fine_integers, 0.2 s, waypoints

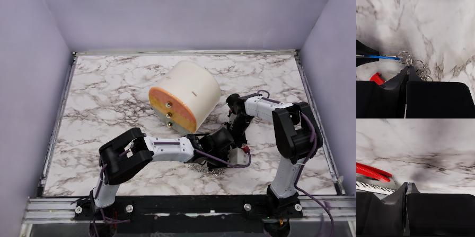R 214 -165 18, -25 23 -94, -16 -97 -19, 3. L 154 -139 29, -4 -66 -75, -99 11 -5, 3. Camera -164 38 965, 49 0 -87, -1 -100 0
21421,-16480,1783,-28914,1958,3969,326,15408,-13905,2950,16755,-19205,6942,304

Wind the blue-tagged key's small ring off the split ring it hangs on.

21464,-16007,2047,-28754,2083,3985,0,15411,-13909,2955,16754,-19205,6944,0
